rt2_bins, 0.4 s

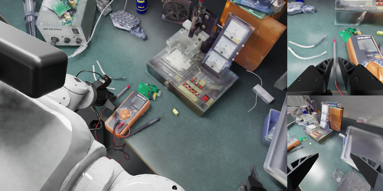R 258 -419 228, 77 29 -57, 36 -93 1, 89. L 318 120 44, 56 -11 -82, -21 -98 -1, 23. Camera -3 -201 860, 41 24 -88, 50 -86 0

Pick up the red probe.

0 128 128 128 128 128 128 2 131 130 107 128 128 128 193
